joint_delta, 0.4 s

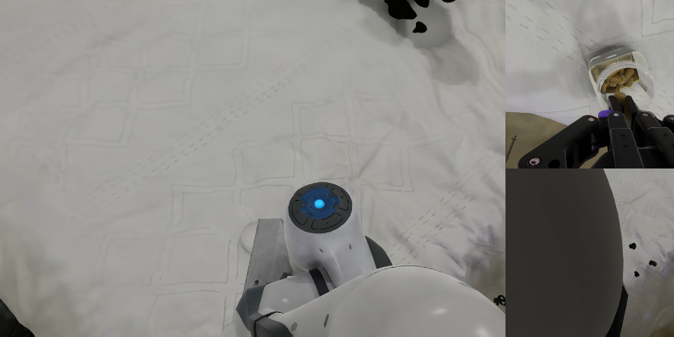R joints 38 31 -43 -131 24 154 117, 524 -99 133, 1 -17 -98, 65 -75 14, 9. Camera 268 243 1011, 49 -37 -79, -61 -80 0

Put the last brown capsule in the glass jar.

R493507503512490504518491
